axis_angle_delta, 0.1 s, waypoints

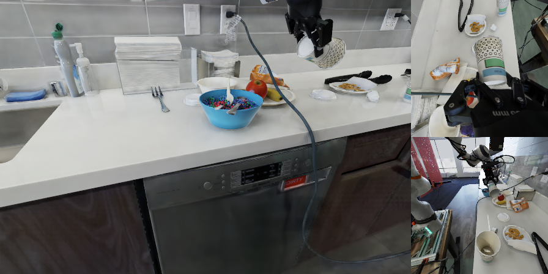R 551 87 182, 5 -58 -81, -95 21 -21, 66. Camera 197 662 248, 73 -46 -50, -54 -84 0

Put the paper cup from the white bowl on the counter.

position: -2.3 -2.7 -2.4; rotation: -0.89 -0.04 0.45 4.9; gripper: 6.6
